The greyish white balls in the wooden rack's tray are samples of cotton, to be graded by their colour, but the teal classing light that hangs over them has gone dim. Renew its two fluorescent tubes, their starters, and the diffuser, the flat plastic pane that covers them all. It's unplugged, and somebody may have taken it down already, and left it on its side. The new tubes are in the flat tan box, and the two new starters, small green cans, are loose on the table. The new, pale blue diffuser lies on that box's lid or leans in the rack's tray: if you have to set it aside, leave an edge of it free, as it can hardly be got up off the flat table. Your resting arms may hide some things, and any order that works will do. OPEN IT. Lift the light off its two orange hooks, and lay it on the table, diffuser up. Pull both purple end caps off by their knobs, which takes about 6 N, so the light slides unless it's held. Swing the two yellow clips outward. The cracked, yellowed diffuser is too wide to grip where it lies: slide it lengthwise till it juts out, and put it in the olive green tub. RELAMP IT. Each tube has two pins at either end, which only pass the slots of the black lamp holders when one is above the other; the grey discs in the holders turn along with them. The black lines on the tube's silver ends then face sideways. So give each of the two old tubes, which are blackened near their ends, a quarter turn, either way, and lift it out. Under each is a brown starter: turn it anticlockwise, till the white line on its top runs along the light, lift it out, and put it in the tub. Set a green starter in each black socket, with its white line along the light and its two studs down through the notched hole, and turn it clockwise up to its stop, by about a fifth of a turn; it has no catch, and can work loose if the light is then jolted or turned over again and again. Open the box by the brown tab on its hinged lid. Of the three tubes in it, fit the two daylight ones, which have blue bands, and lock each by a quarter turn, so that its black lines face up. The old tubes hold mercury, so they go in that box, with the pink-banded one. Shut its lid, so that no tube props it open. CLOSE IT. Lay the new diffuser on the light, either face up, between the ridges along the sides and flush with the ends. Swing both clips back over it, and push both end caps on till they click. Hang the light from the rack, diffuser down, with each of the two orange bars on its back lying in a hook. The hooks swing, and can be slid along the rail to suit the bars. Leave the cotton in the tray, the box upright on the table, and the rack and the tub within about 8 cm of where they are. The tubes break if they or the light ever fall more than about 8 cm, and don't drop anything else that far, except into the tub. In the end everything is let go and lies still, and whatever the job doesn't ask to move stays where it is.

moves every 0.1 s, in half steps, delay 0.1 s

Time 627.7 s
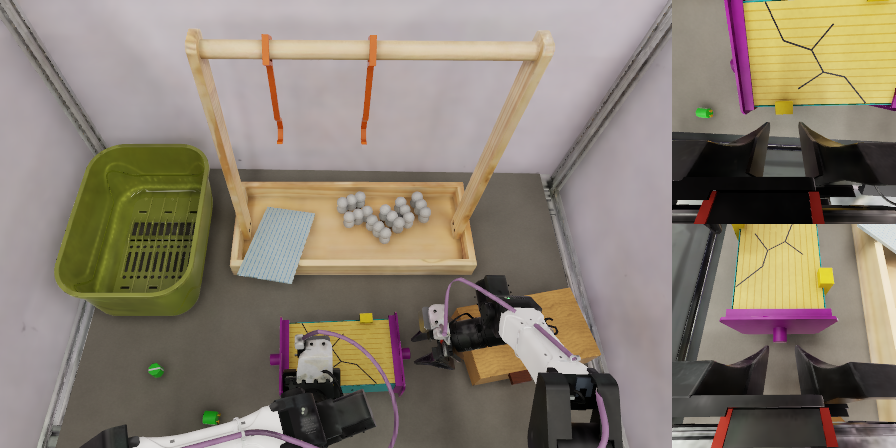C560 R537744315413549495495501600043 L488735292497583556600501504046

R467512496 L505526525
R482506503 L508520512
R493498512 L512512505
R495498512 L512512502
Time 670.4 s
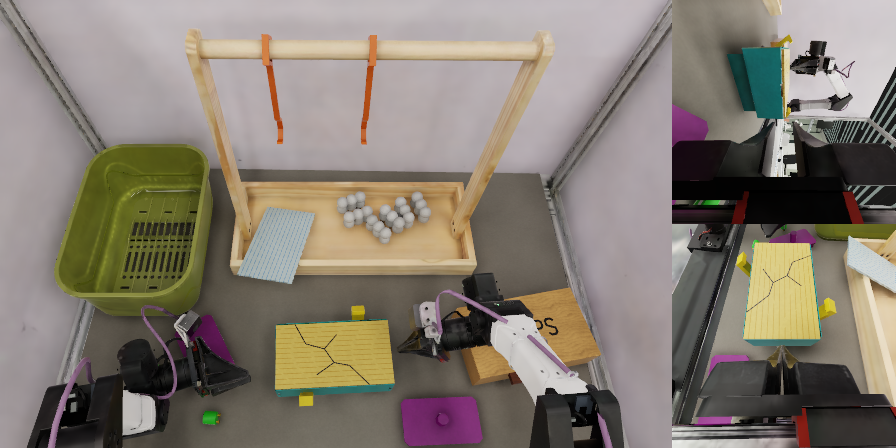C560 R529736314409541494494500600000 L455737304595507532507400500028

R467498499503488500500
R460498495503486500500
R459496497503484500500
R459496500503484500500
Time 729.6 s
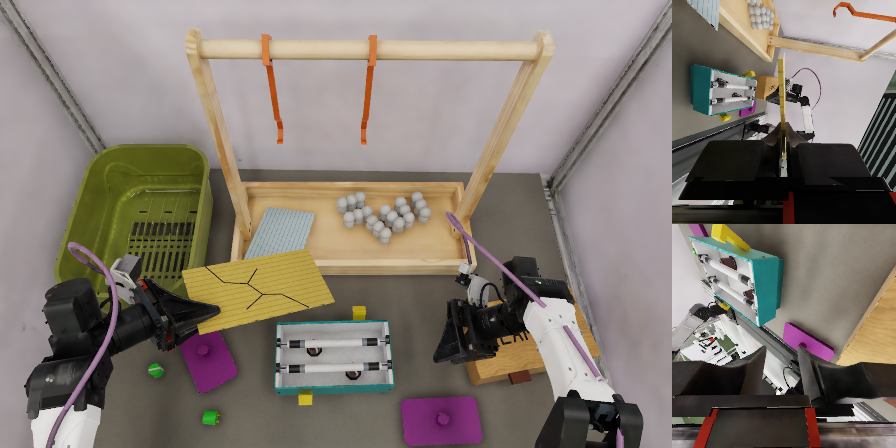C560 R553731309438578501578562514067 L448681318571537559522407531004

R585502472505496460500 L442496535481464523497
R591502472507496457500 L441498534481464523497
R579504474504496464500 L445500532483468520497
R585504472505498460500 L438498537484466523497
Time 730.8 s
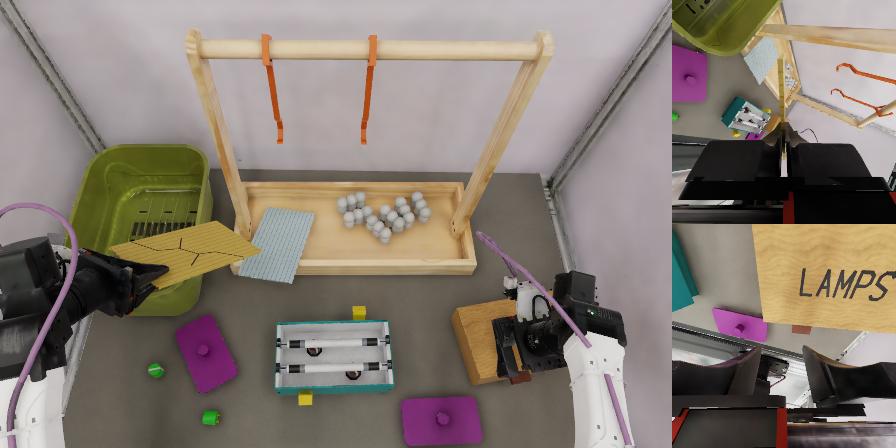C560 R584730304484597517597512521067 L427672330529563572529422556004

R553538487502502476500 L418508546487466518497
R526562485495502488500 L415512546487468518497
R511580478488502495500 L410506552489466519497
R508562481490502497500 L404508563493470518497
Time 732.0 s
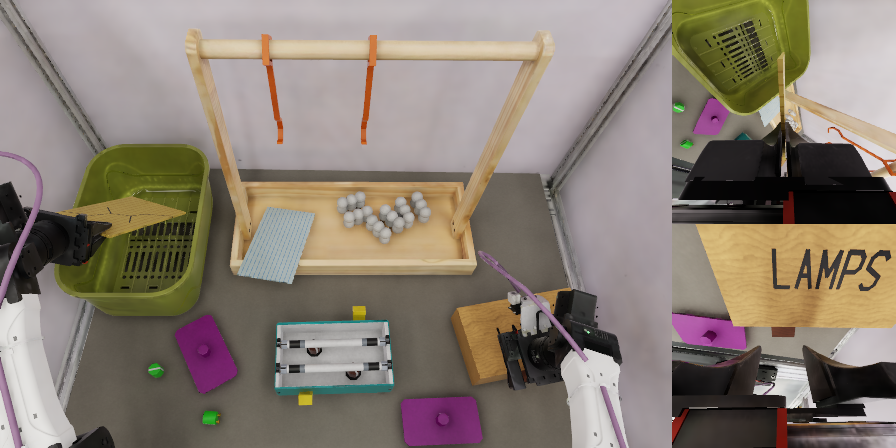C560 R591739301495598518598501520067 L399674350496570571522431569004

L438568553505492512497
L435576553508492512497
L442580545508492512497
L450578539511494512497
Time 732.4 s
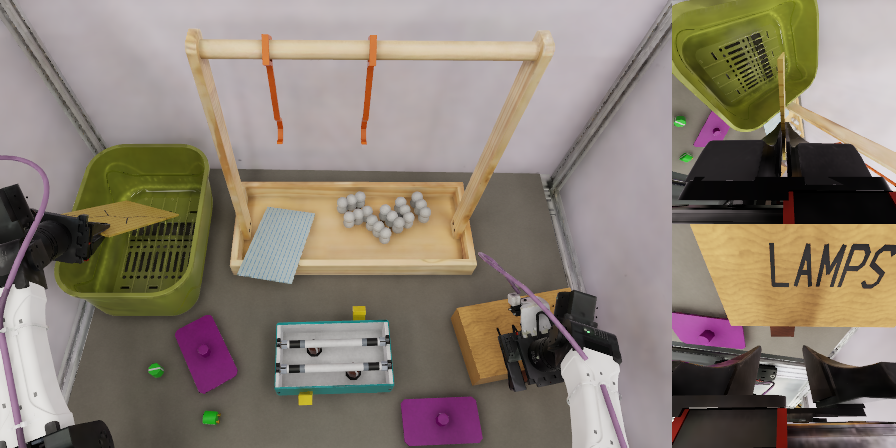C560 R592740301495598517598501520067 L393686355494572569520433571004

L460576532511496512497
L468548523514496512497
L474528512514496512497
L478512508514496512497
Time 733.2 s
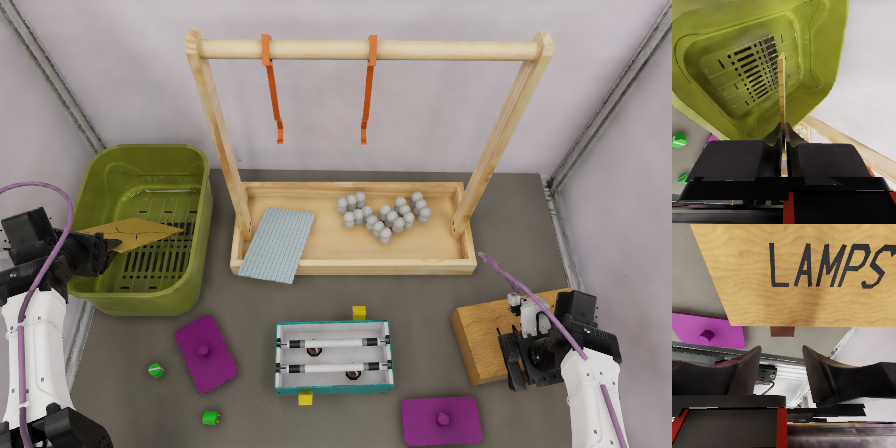C560 R592740301496598517598501520067 L391705357493573568520434573004

L481512497504496508497
L484510497504496508497
L483510496504496508497
L483512496504496508497
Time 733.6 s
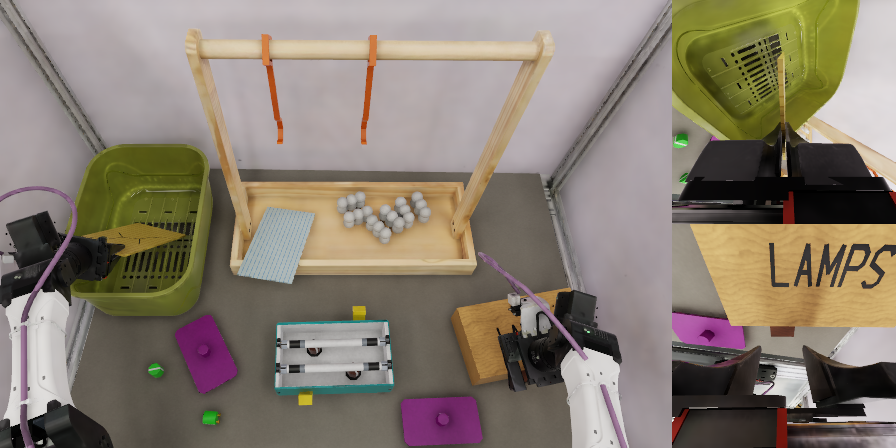C560 R592740301496598517598501520067 L391709357494574567519435574004

L484510497504496508497
L483502499506496508497
L482496500508496509497
L482494500508496509497
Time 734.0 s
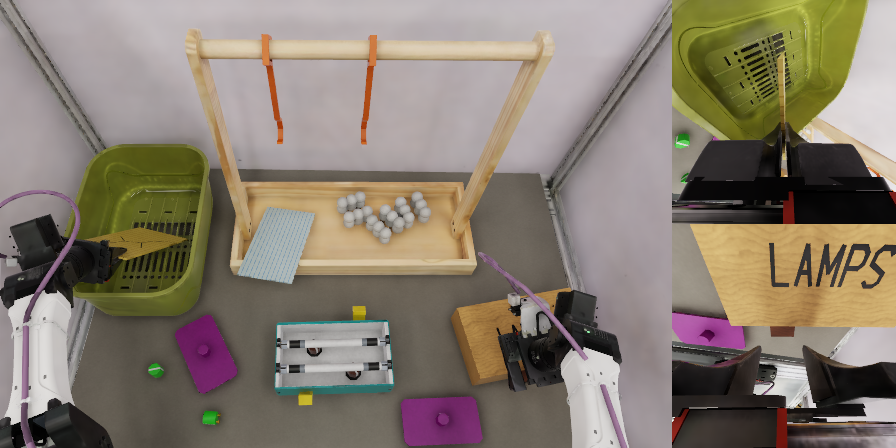C560 R592740301496598517598501520067 L391711356494575566519436575004

L482492500506496508497
L482494500506496508537
L484494500505498507537
L487498500503498505531
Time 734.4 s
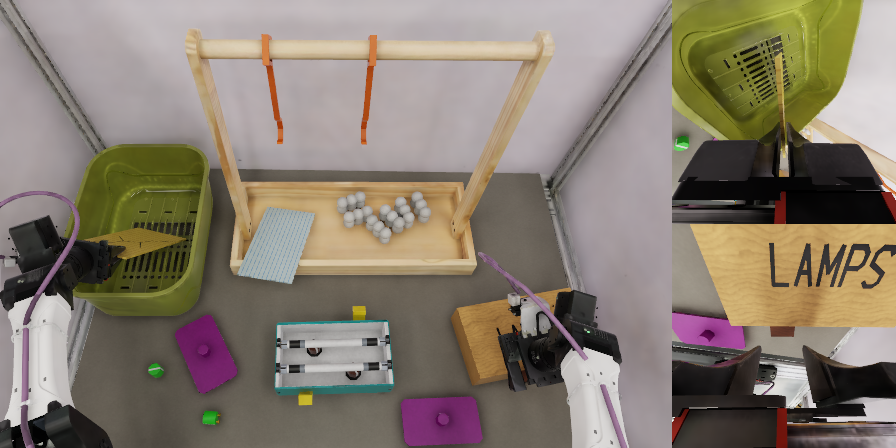C560 R592740301496598517598501520067 L390710356492573568519435573023

L493504499
L497508497
L500510497
L501508498
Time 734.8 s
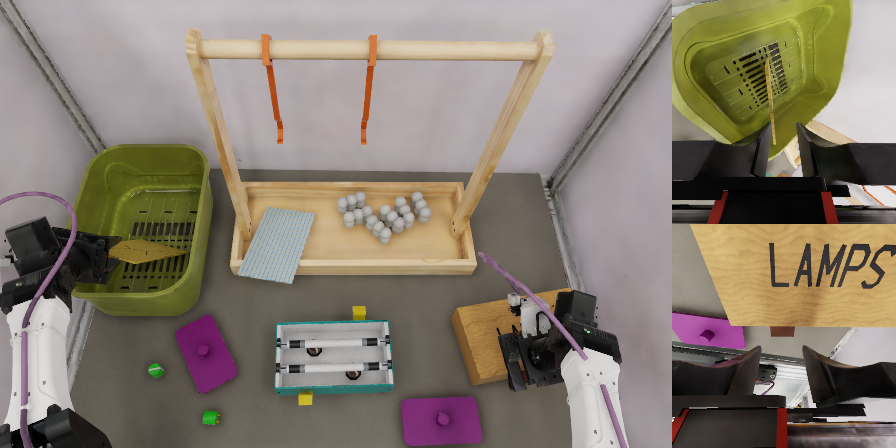C560 R592740301496598517598501520067 L389709356490572569520434572040

L501508498
L501508498
L501508498
L501506498
L501506498
L501506498
L501506498
L501506498
L501506498
L501506498
L500504500
hold
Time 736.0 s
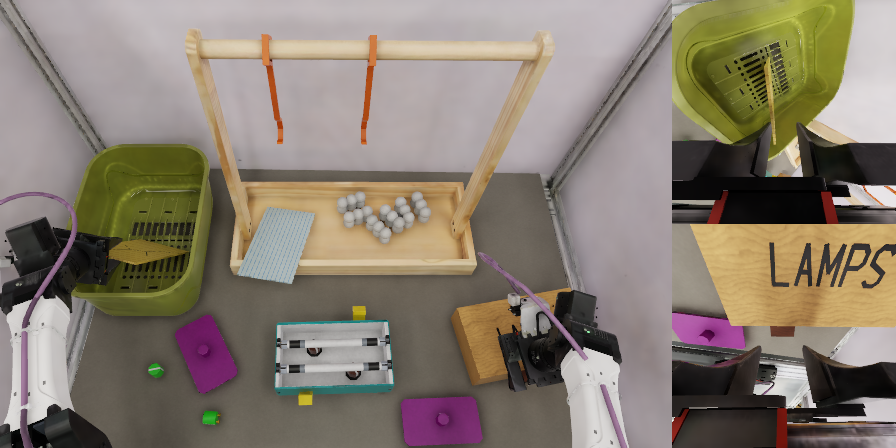C560 R592740300495598517598501520067 L389710356490573568520434573040

hold
R504518514504502498500
R507536526510502498500
R502552520504502498500
R497560513499502502500
R498544512
R498526514
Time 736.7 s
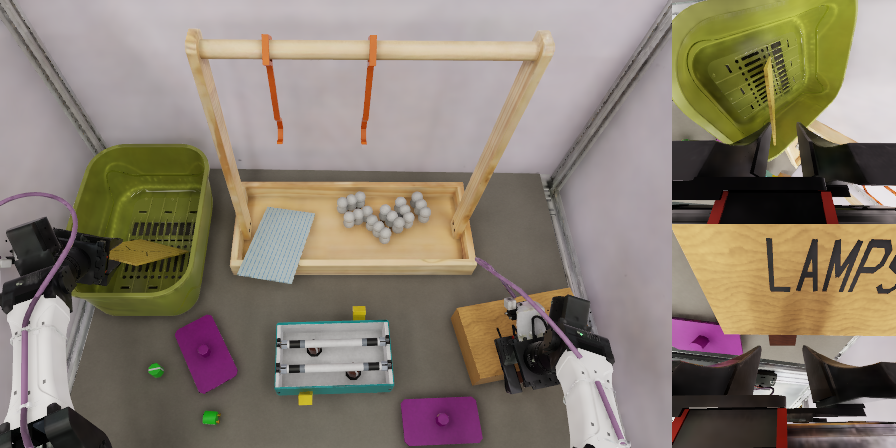C560 R591747300495599515598502520067 L389710356490573568520435573040

R500510516
R500506516
R500506513
R498506512
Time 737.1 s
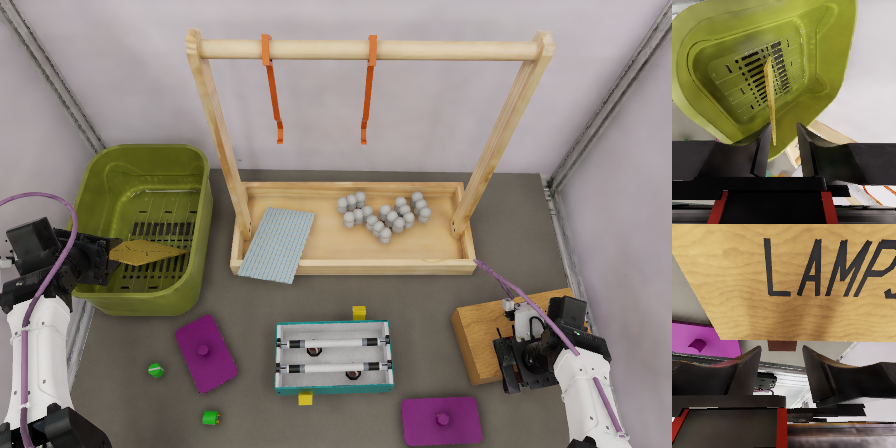C560 R592748301495599516598502520067 L389710356490573568520435573040

R498506509503502500495
R499504504501502498495
R499502502500502500494
R500502500500500500494
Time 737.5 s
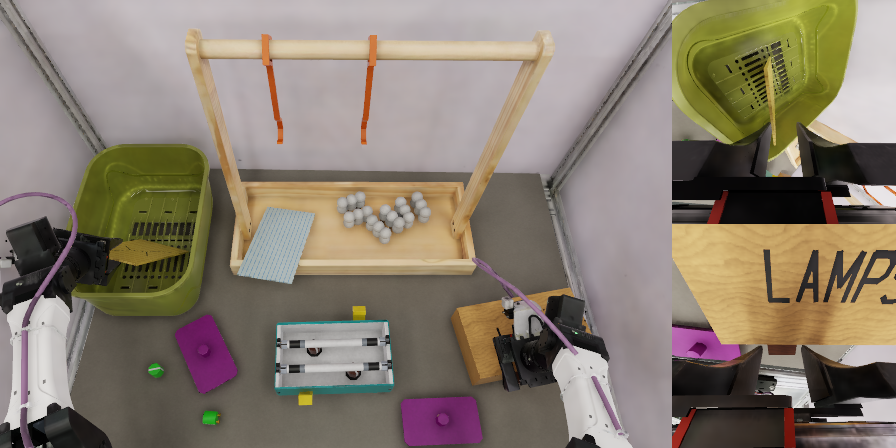C560 R591749302495598517598501520063 L389710356490573568520435573040

R501500498500500500495
R501500498500500500494
R501500498500500500494
R501500498500500500494
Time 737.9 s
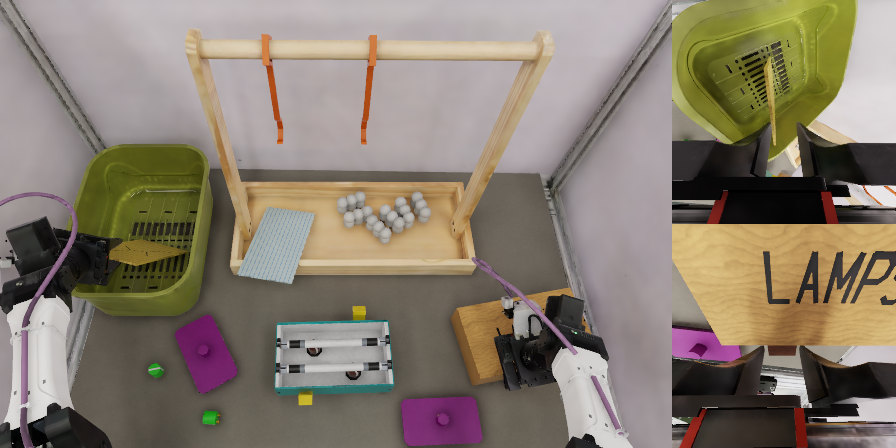C560 R591749302495598518598501519056 L389710356490573568520435573040

R501500498500500500494
R501500498500500500494
R501500498500500500494
R500500500500500500494
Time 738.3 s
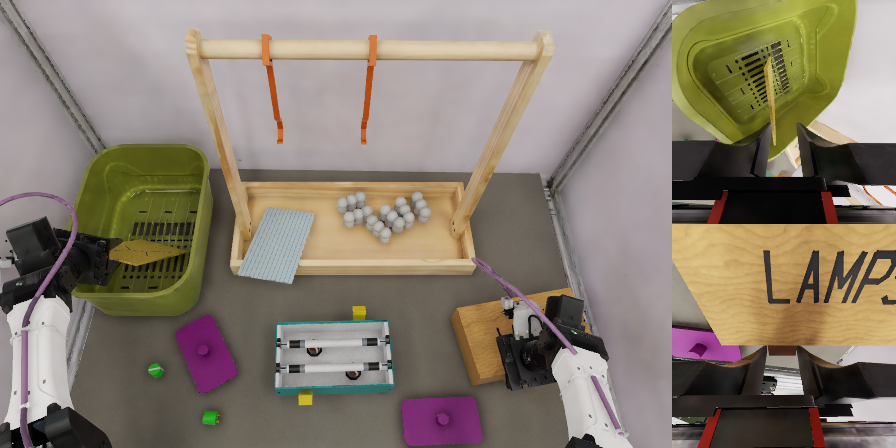C560 R591749302495598517598501519048 L389710356490573568520435573040

R500498500500498500494
R500498500500498500494
R500498500500500500494
R500498500500500500494
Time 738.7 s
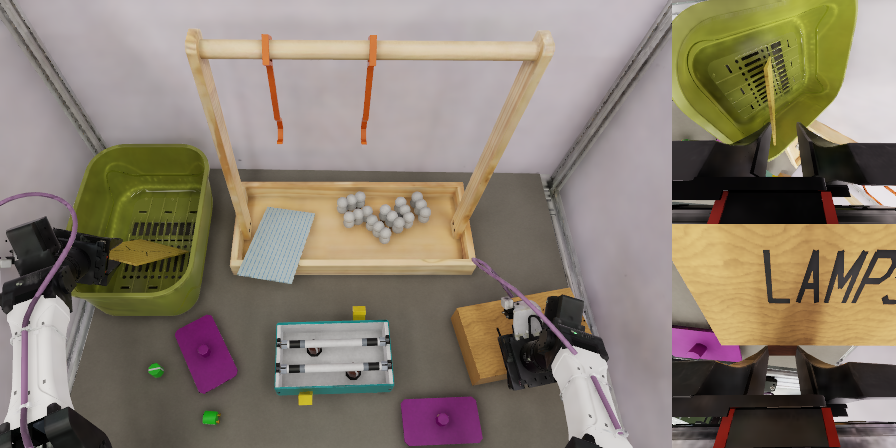C560 R591749302496598517598501519041 L389710356490573568520435573040

R500498500500500500494
R500498500500500500495
R500498500500500500495
R495476493497500503507
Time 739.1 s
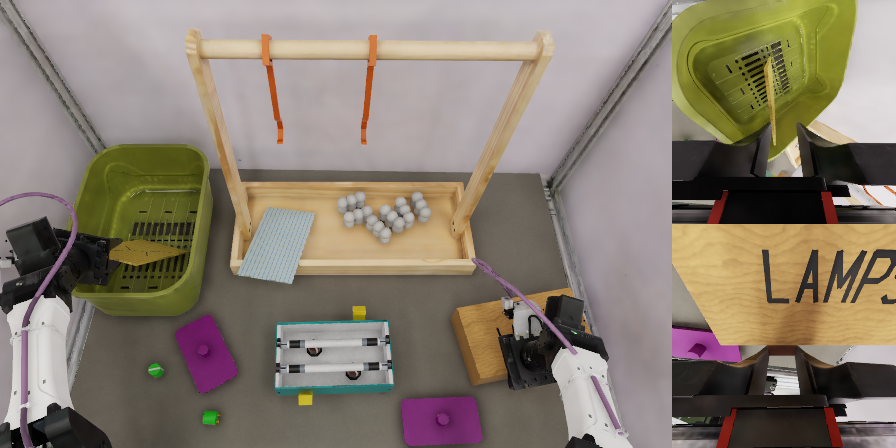C560 R592749302496598517598501519040 L389710356490573568520435573040

R490456484495500506500
R489430491499500507500
R486408498502500507500
R483392512508500506500
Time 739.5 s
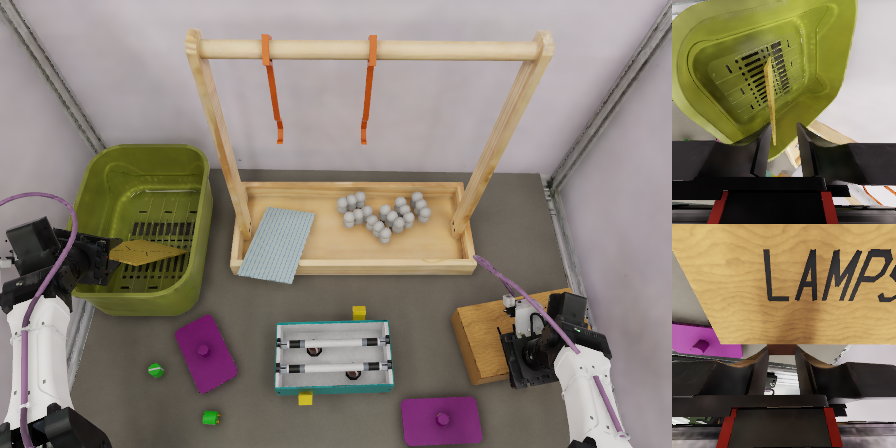C560 R592745302496599517598501519040 L389710356490573568520435573040

R481388523511502509500
R481388539514502509500
R479390553516504508500
R477396569518502507500
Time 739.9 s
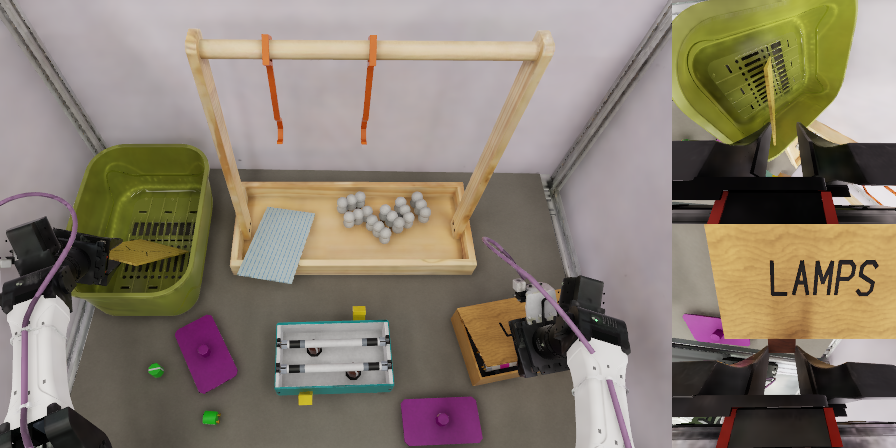C560 R591728306495597522598501519040 L389710356490573568520435573040

R476406579518504507500
R476418592518504507500
R475424602520504507500
R475436609522504508500
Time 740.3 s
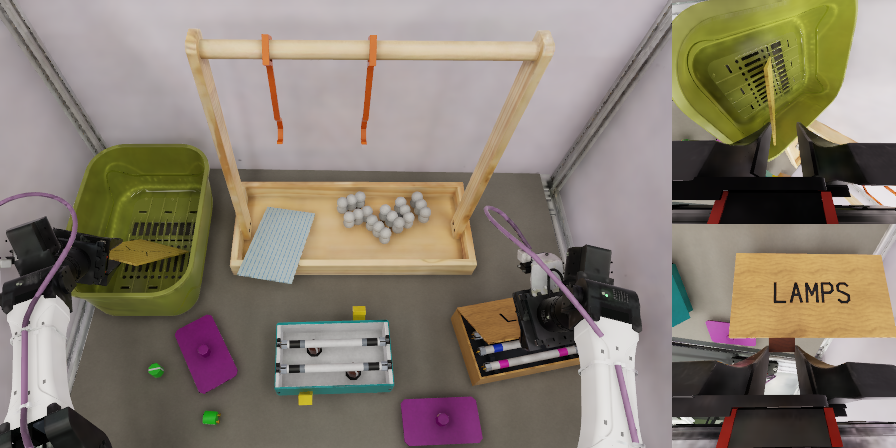C560 R589715317494596526598500519040 L389710356490573568520435573040

R475444615523504506500
R479460600523502506500
R480468606523502506500
R479474610523502506500
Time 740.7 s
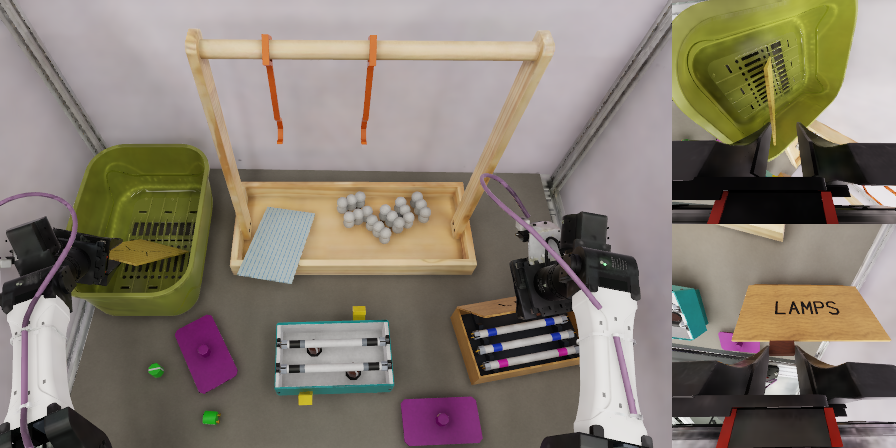C560 R587709326494595531598500519040 L389710356490573568520435573040

R479478610523502506500
R478486617525500505500
R480494618525500505500
R480498611522500505500
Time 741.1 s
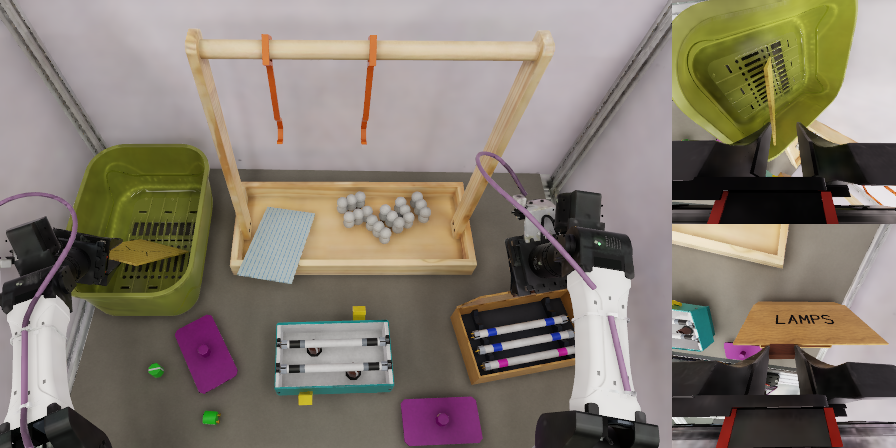C560 R584706339493593537598500519040 L389710356490573568520435573040

R481506614522500505500
R480514611519500505500
R481520604516500503500
R482526597514500502500
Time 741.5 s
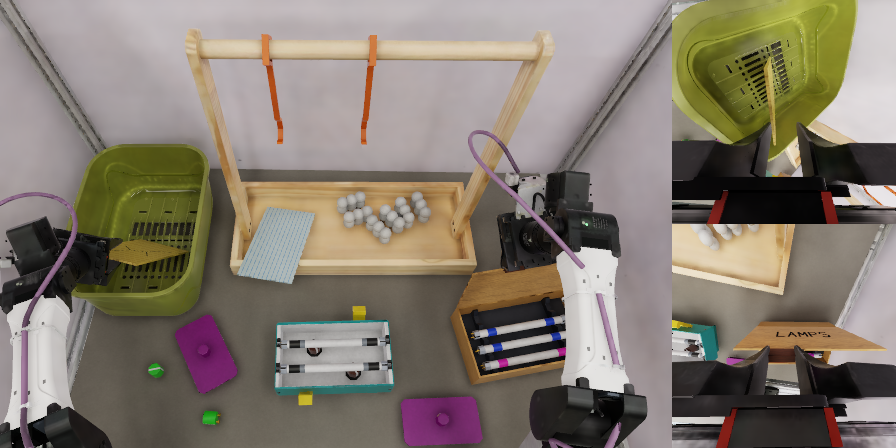C560 R582706353491589545598501519040 L389710356490573568520435573040

R485530581512500502500
R486530567506500502500
R490524546
R493518530
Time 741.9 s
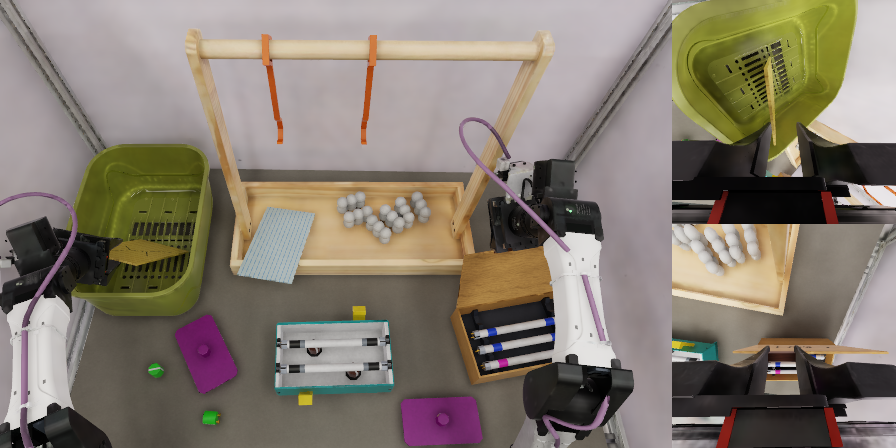C560 R580710362490587548598501519040 L389710356490573568520435573040

R496510515
R498506506
R498506506
R498506506
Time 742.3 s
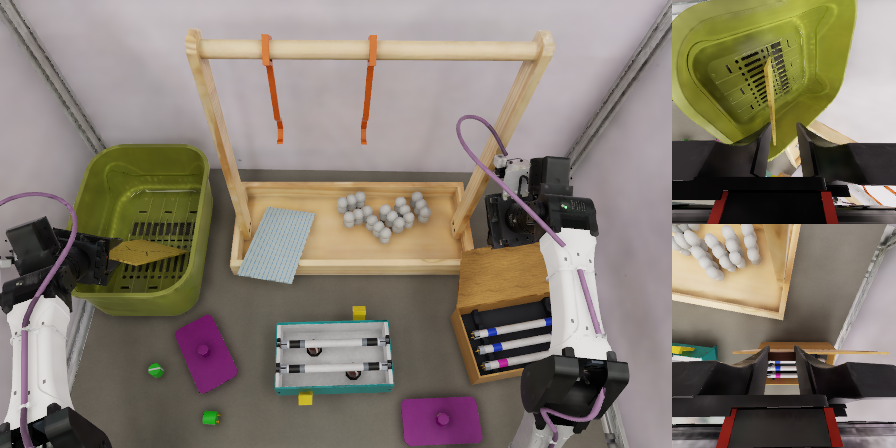C560 R580711364490587549598501519040 L389710356490573568520435573040

R499506504500500500528
R499504502500500500528
R500500500500500500522
R500496497
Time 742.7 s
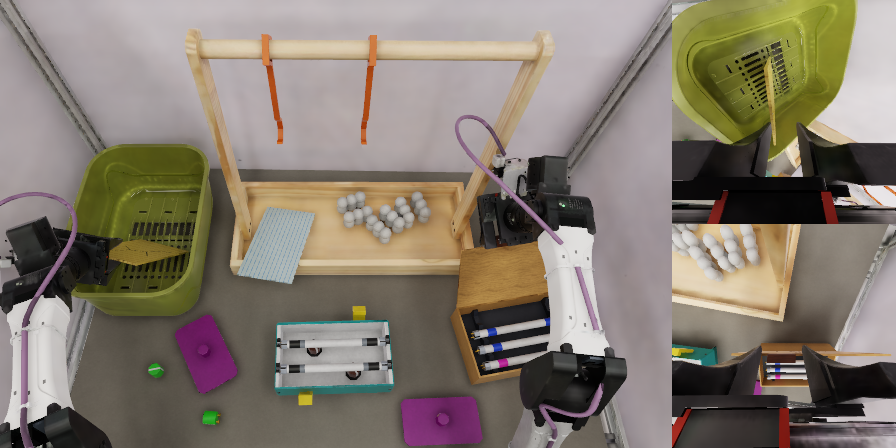C560 R580712365490587548598501519067 L389710356490573568520435573040

R500496497
R498496499
R500496497
R503480484
R507464470497500500500
R511446465
R512430461501500498500
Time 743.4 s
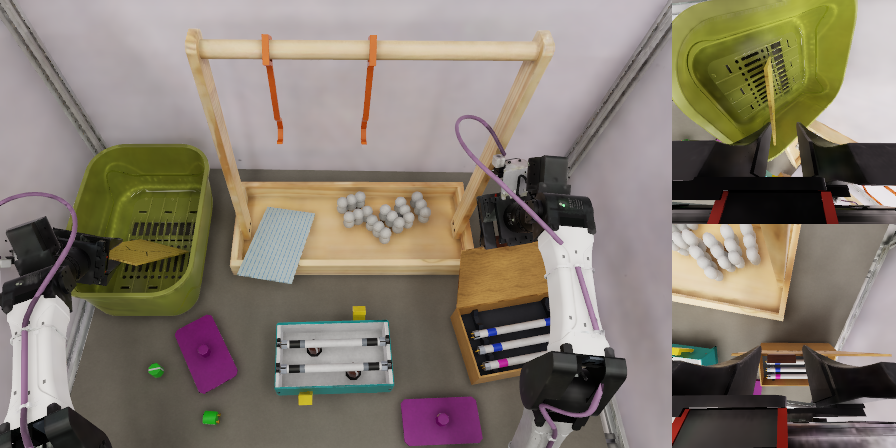C560 R580711364490587547598501519067 L389710356490573568520435573040

R510438472
R508460481
R510468488
R509466495508500499500
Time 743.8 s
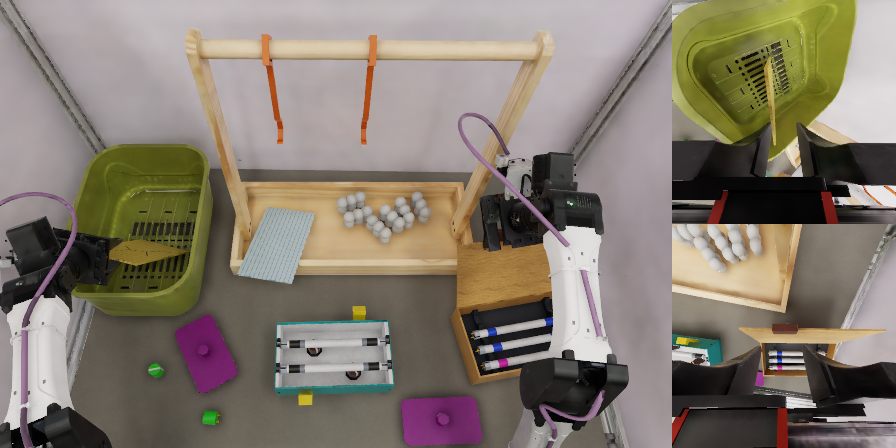C560 R579707360489589544598502519067 L389710356490573568520435573040

R511466499511500499500
R510464500511500499500
R509466502511500499500
R503470503511498499500
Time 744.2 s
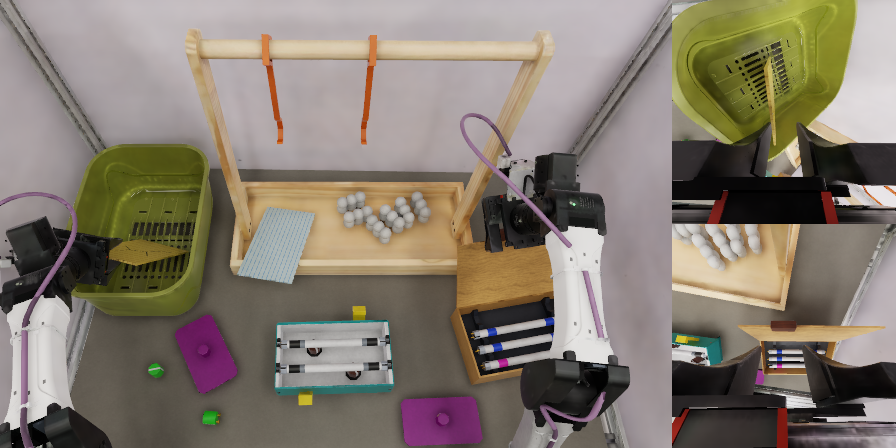C560 R580706359490589545598502519067 L389710356490573568520435573040

R499480502508498499500
R499492502
R499504504
R499514507
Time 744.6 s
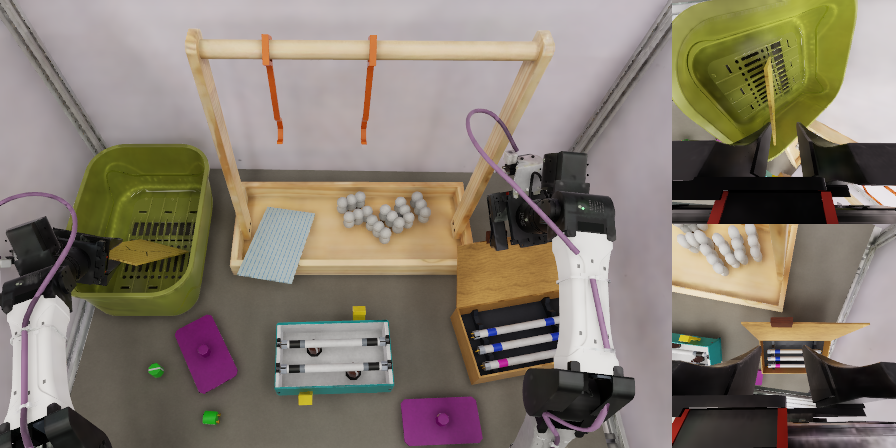C560 R581701359490586549598500519067 L389710356490573568520435573040

R498514506
R498514506
R497516503
R499516502
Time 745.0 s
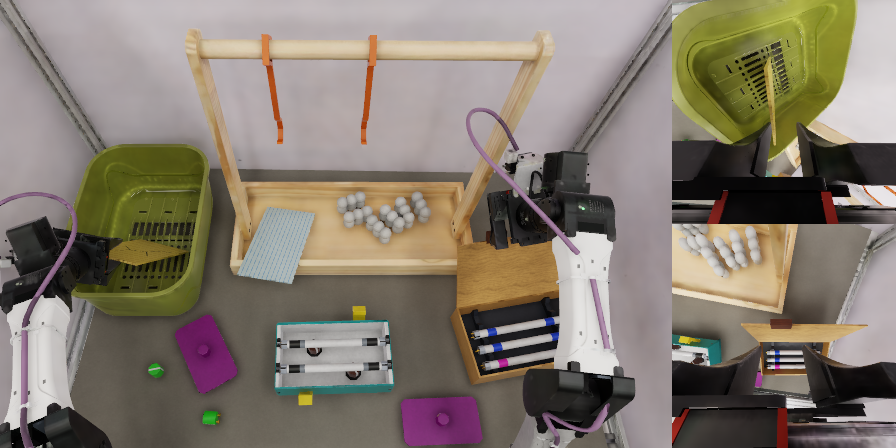C560 R581701360490586550598499520067 L389710356490573568520435573040

R497514500
R500510500
R499508502
R499508502
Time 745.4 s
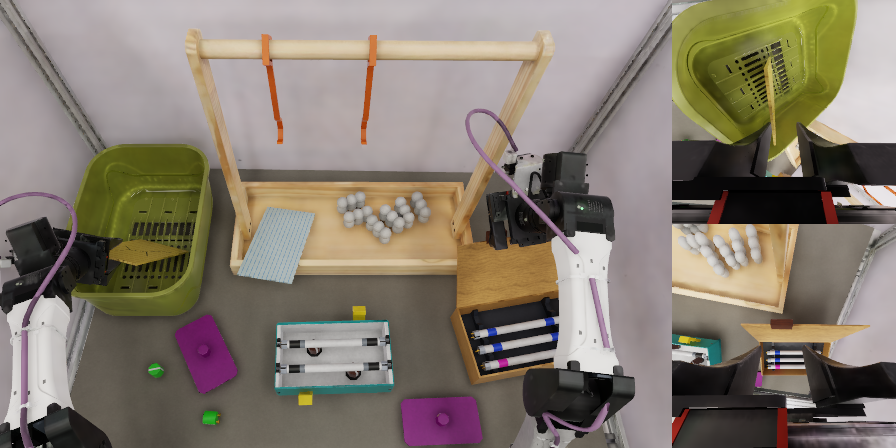C560 R581702360490586550598500520067 L389710356490573568520435573040

R485502493501492493500 L509490474494500498500
R472494484506486487500 L516478446487502494500
R464486478511480481500 L524470427482502493500
R447474469520474475500 L524442440484502494500
R437464469530470473500 L525420461488502495500
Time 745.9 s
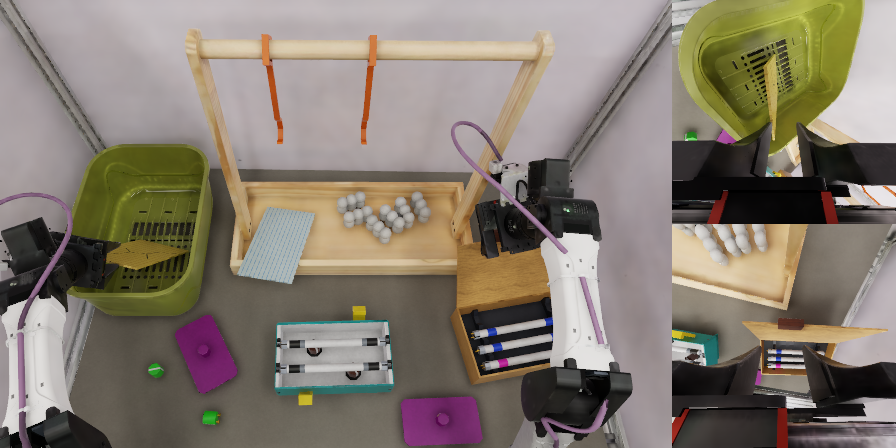C560 R576707357489588545596498526067 L389708352491576565518437576040

R449466473529474475500 L521426478490504497500
R454474480525476476500 L516440493493504496500
R462484486522480477500 L513466503490504497500
R461498478518480476500 L508468515493504496500
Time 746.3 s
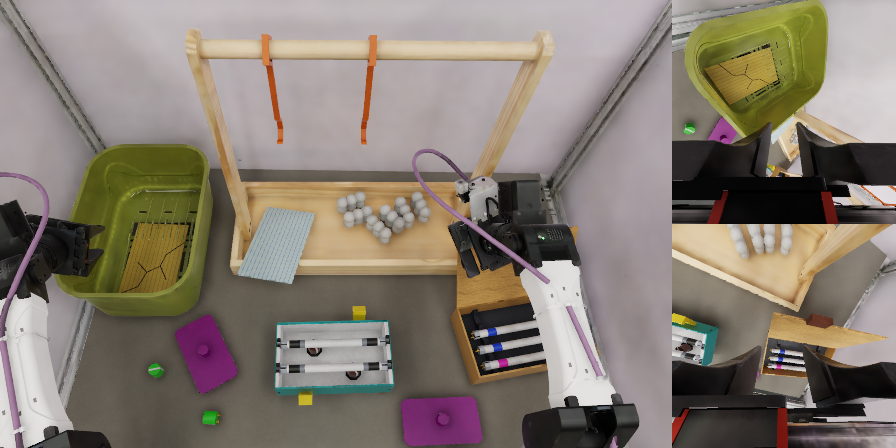C560 R565707351489585551590487542067 L388690353489572568520434573040

R465494479517484480500 L510472513494502498500
R460488477519482480460 L512488502493502496500
R455488473521480478460 L516510490488502495500
R453492472519480480470 L517522486487502494500
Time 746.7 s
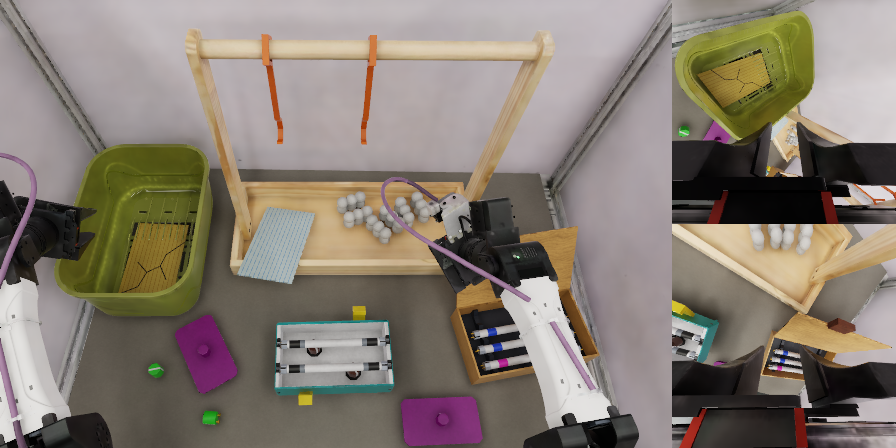C560 R557711346489585552583479551029 L387683356488570570521433571040

R446496468519476477500 L517526488488502495500
R446496471521476478500 L516522490491502495500
R454496474521480478500 L516520490491502495500
R449496471521478478500 L513518490491502495500
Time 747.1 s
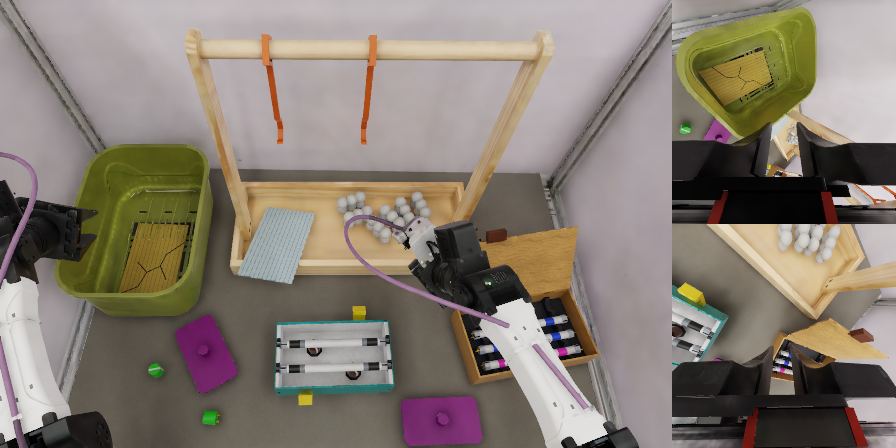C560 R548715340488584553573471562028 L388684356489572569520434572040

R448496472522478477500 L509518492493502496500
R454496474521480478500 L505514494494500498500
R449496473521478478500 L501510498
R448496475522478479500 L501508498
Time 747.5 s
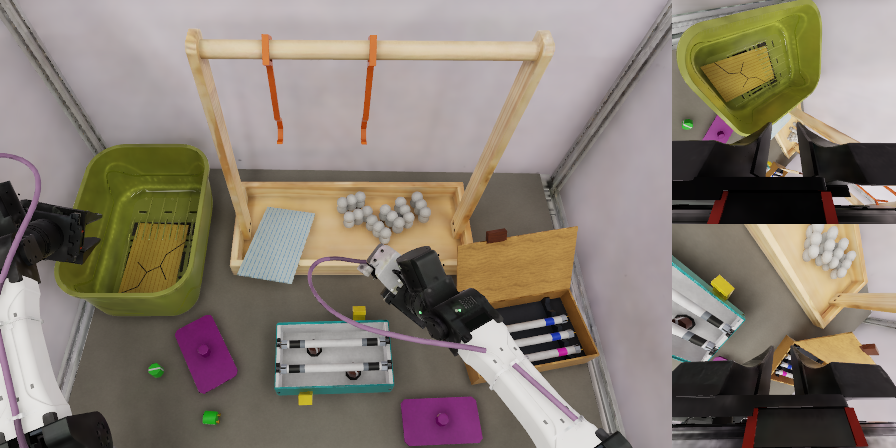C560 R537718333487583554560463571028 L389685355491574567520435574040

R454496477521480481500 L500504500
R449496473521478481500
R448496475521476481500
R452496476523480482500
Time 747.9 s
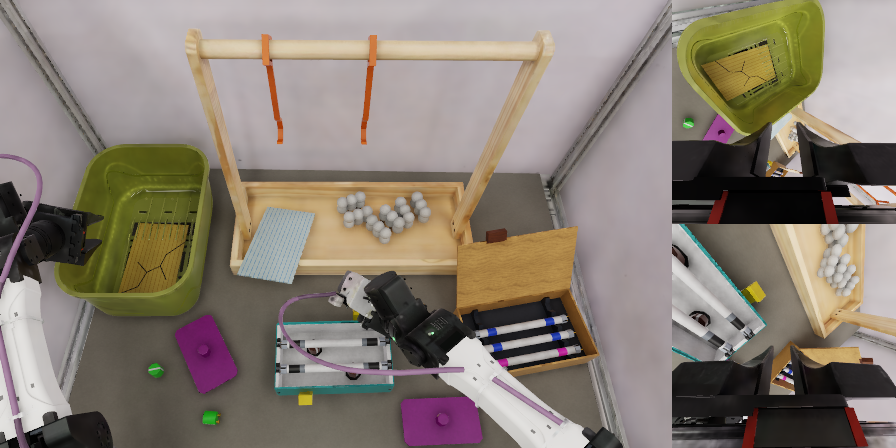C560 R526722327486581556543454578028 L389686355491574566520436574040

R446500474521476481500
R446504474521476481500
R450504479518480481500
R445510475518478481500
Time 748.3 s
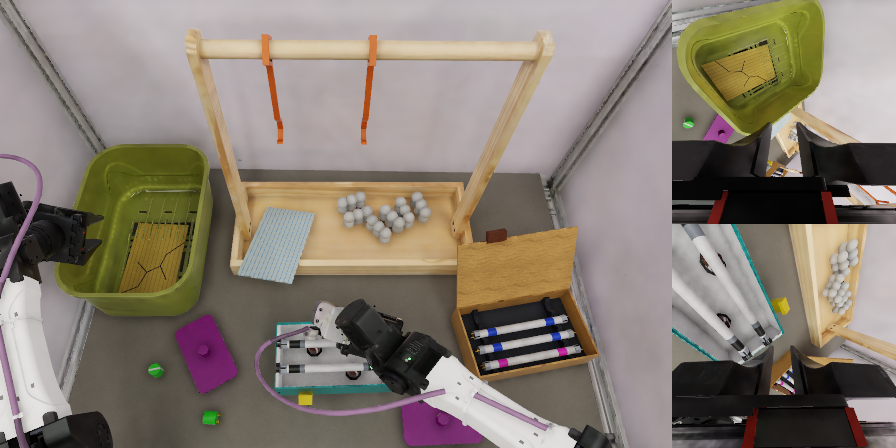C560 R517724321482579558529448580028 L390686355491574566520436574040

R442516475518478478500
R445516475518478478500
R444518477517478480500
R449520481514480483500
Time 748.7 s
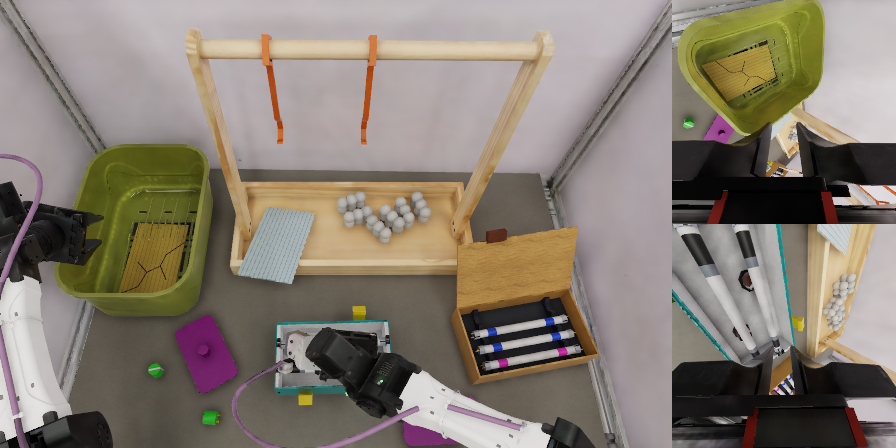C560 R507728315480579558512443581028 L389686355491574566520436574040

R455518486514482486500
R464512491513486487500
R478512505513494490500
R490512518511500493500
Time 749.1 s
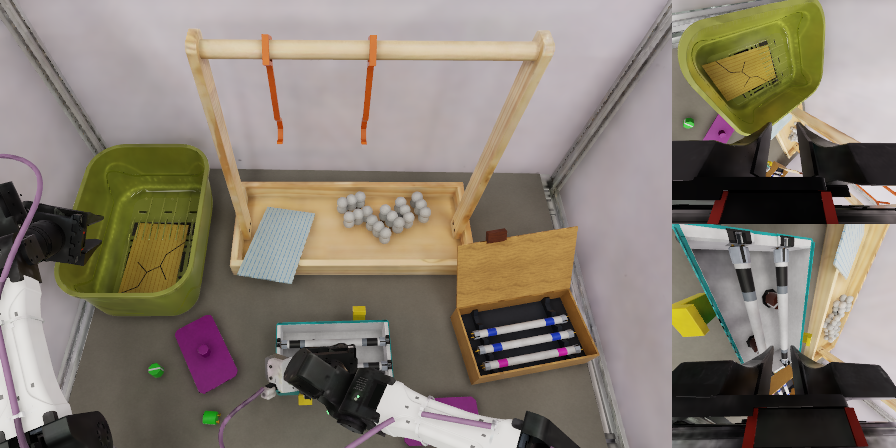C560 R499733311478579557499441581028 L389686355491574566520436574040

R498512524509502495500
R501510524509504495500
R502508523508504496500
R505510522508504496500
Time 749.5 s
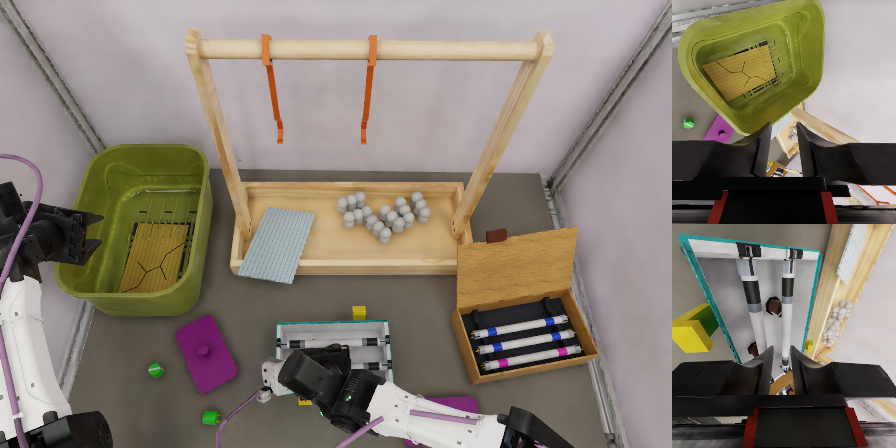C560 R497736313478579558497440580028 L389686355491574566520436574040

R505510522508504496500
R506510521507504495500
R503506518507504495500
R506502515507504495500
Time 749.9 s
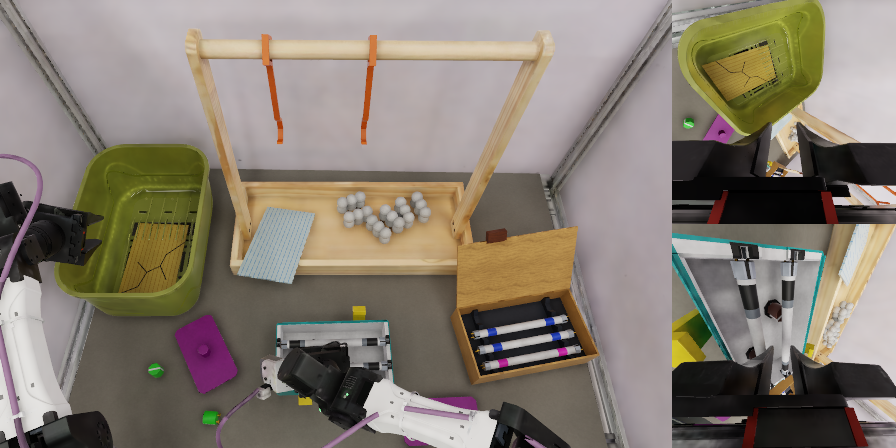C560 R497738314478578558496440580028 L389686355491574566520436574040

R505496512507504498500
R505492512507504498500
R507492511507504498500
R508492509505504497500
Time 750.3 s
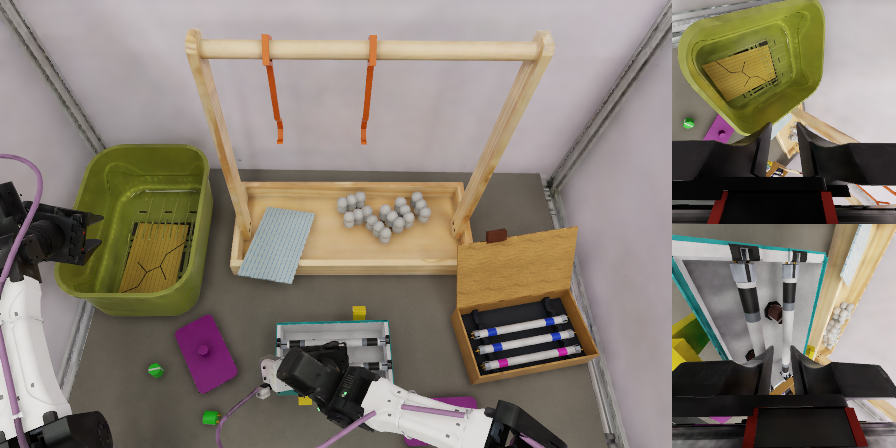C560 R496739315478578558496440580028 L389686355491574566520436574040

R508492509505504497500
R508494509504504498500
R505494507
R503496503
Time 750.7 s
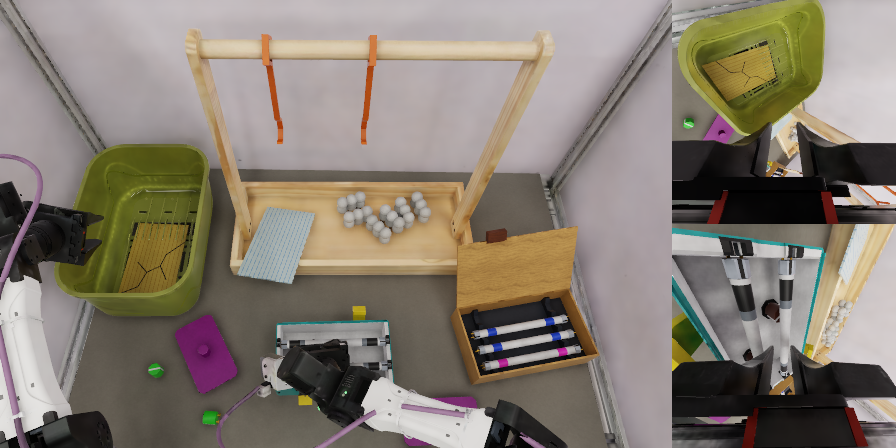C560 R497739316480578560496439579028 L389686355491574566520436574040

hold
hold
hold
R492504509502500501500
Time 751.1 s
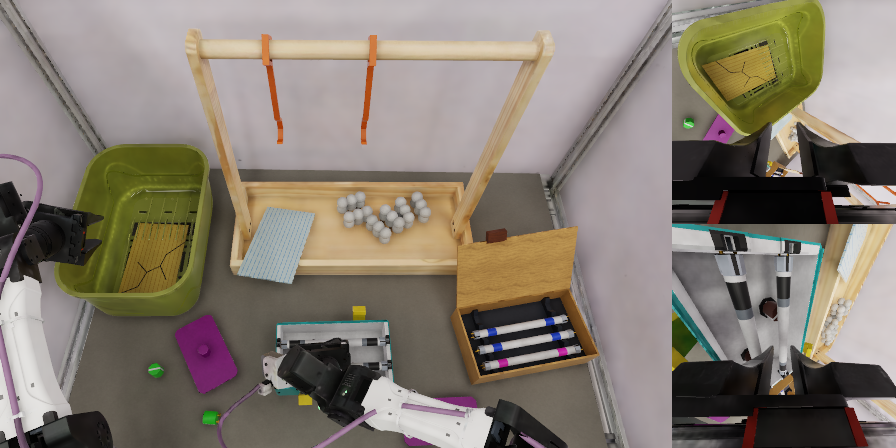C560 R498738316481577560497438578028 L389686355491574566520436574040

R485512518502498504500
R487522525503500503500
R490528528502500501500
R492520519
R494512511
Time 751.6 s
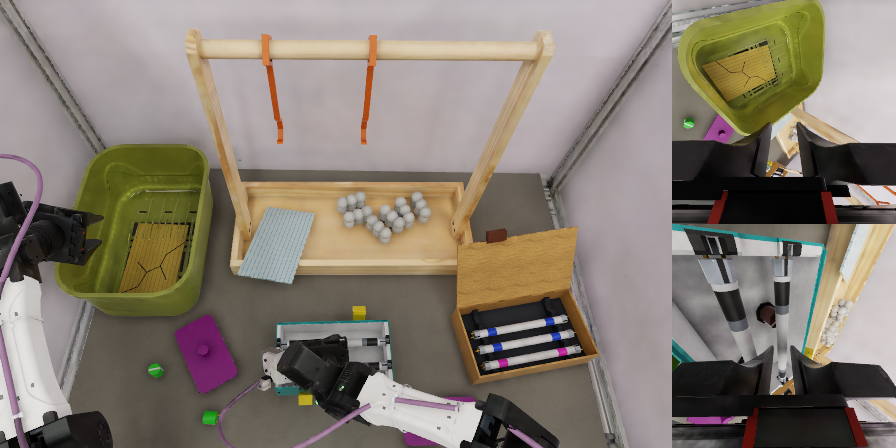C560 R497742319482577561497437578028 L389686355491574566520436574040

R492504504
R492502501
R494504501
R496504499
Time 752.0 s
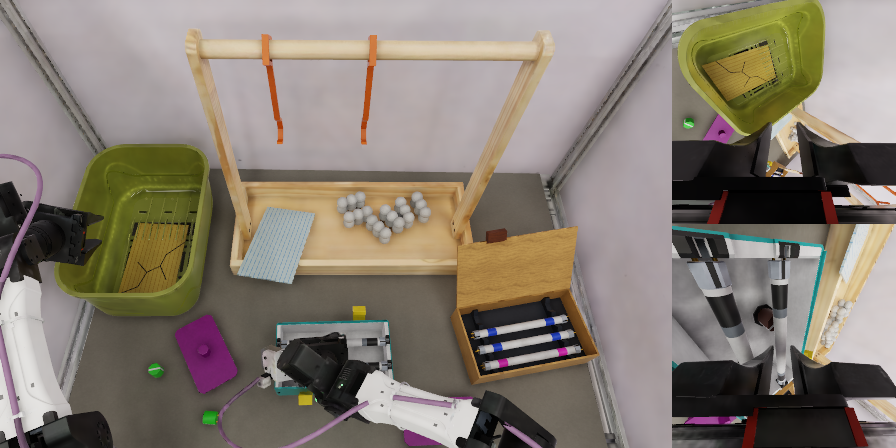C560 R497742320481576562497437577028 L389686355491574566520436574040

R496504499499500502472
R497506497497500500472
R498506499497500500482
R498502499499500502485
